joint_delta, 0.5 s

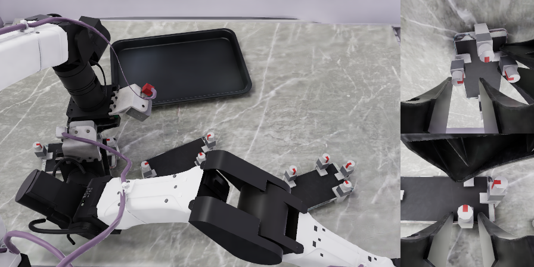R joints 76 146 111 -10 61 42, 275 224 36, 93 12 -35, 12 -99 -1, 36. L joints -15 108 81 -62 9 76, 334 227 72, -3 -15 -99, -100 0 3, 36. Camera -116 2 711, 57 0 -82, 0 -100 0

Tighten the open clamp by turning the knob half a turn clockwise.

R506491504446514530501 L548418490617508324501
